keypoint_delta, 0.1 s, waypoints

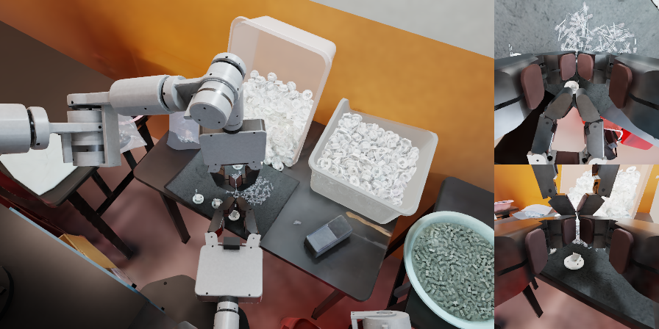R -30 865 422, 4 19 98, 100 3 -5, 17. L -29 871 472, 0 100 -1, 100 0 5, 12. Camera 932, 0 85 53, 100 0 0

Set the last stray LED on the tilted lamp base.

R493503499501501500492500501 L501500499503499501494499501
